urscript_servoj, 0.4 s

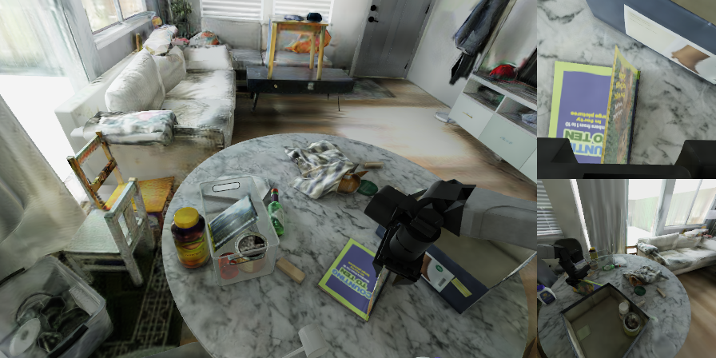R joints 6 108 88 -66 19 77, 361 25 80, 11 -31 -94, -95 -32 0, 34. Camera 295 453 604, 59 -51 -63, -61 -79 6
servoj([0.1083, 1.8853, 1.5404, -1.1484, 0.3285, 1.3358])
rq_move(138)

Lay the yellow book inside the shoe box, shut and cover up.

servoj([0.0658, 1.8200, 1.5149, -1.1336, 0.2407, 1.3777])
rq_move(137)
